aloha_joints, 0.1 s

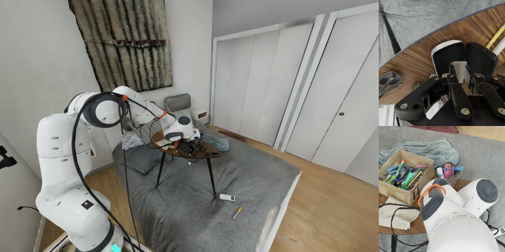R joints 4 16 -16 -123 46 157 -38, 649 -122 62, 47 14 -87, 13 97 22, 20. Camera -80 -462 614, 83 38 -41, 41 -91 -1
[0.073, 0.275, -0.283, -2.146, 0.803, 2.736, -0.669, 0.22]

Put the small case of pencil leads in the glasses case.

[0.067, 0.272, -0.282, -2.134, 0.804, 2.694, -0.674, 0.00]
